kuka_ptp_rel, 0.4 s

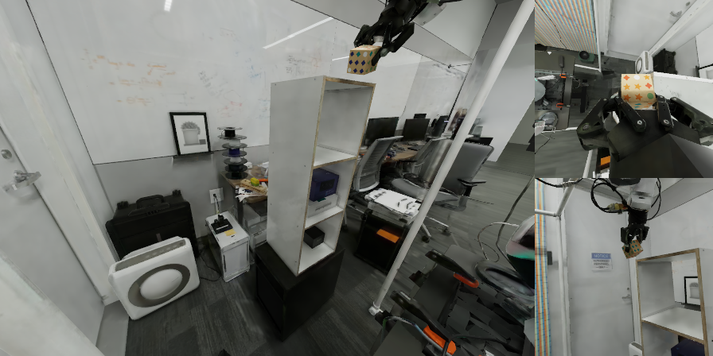R joints -23 -10 4 -103 34 92 62, 523 -18 337, 16 55 -82, 97 5 22, 59. Camera 170 515 216, 78 -48 -40, -52 -85 3

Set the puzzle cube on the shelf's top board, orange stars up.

PTP_REL {A1 -0.01, A2 13.39, A3 -0.31, A4 16.23, A5 7.06, A6 -7.36, A7 6.82}
GRIP(18.5)
